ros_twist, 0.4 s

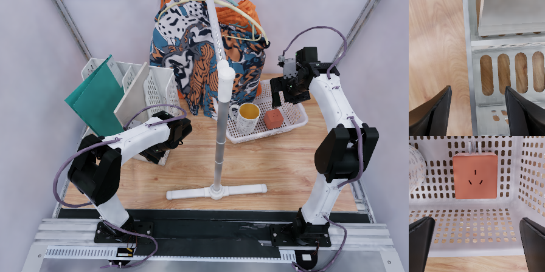R 452 -277 170, 46 13 -88, 26 -97 -1, 76. L 272 233 91, 22 67 -70, 96 -29 2, 45. Camera -111 12 858, 51 2 -86, 2 -100 -1

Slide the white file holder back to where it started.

right_twist: {linear: {x: 0.000, y: 0.000, z: 0.000}, angular: {x: 0.00, y: 0.00, z: 0.00}}
right_gripper: {position: 0.076}
left_twist: {linear: {x: -0.003, y: 0.003, z: -0.001}, angular: {x: 0.02, y: 0.02, z: 0.00}}
left_gripper: {position: 0.045}
